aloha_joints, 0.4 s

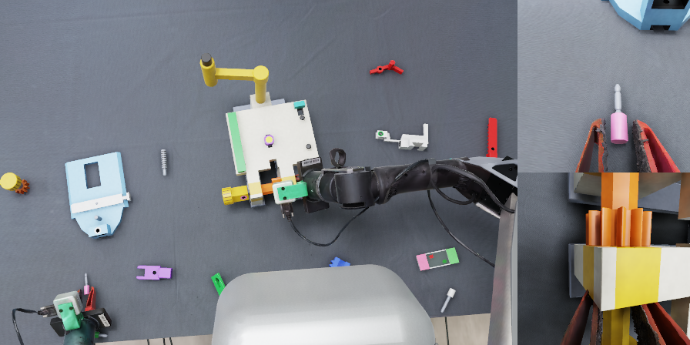R joints 16 149 -56 -46 -73 -3, 394 -66 71, 30 33 -90, 94 8 34, 18. L joints 43 102 -46 -37 -74 58, 209 421 12, 80 9 -59, 11 -99 0, 22. Camera 169 47 1035, 26 -3 -97, -10 -99 0
[0.757, 1.772, -0.806, -0.645, -1.284, 1.018, 0.22, 0.278, 2.593, -0.976, -0.803, -1.276, -0.061, 0.18]

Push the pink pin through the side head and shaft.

[0.755, 1.744, -0.768, -0.649, -1.284, 1.027, 0.00, 0.278, 2.592, -0.981, -0.800, -1.279, -0.061, 0.15]
